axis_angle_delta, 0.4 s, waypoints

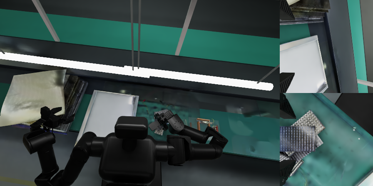R 281 -212 80, 13 -1 -99, 80 59 10, 90. L 270 454 272, 76 -30 -58, -37 -93 0, 108. Camera -147 -40 1260, 52 0 -86, 5 -100 2

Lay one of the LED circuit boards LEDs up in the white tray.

right position: 0.1 0.1 -3.3; rotation: -0.34 -0.46 0.82 0.6; gripper: 8.0
